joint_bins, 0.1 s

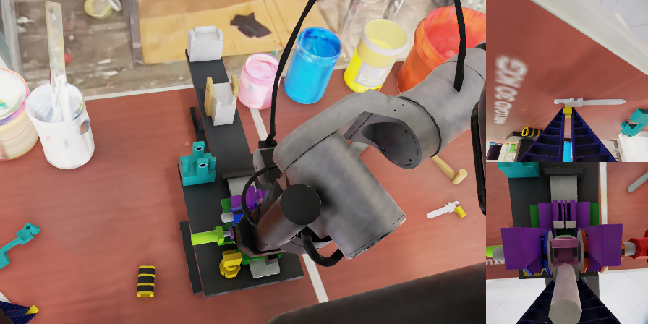R joints -91 -30 81 -120 -68 87 25, 269 0 211, 26 -2 -96, -4 -100 0, 16. L joints -10 62 -31 -66 115 46 2, 313 370 12, 27 -43 -86, 84 54 -1, 11. Camera 38 198 856, 49 -26 -83, -28 -95 14

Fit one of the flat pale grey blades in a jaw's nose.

128 128 128 128 128 128 128 0 128 128 128 128 128 128 127 0
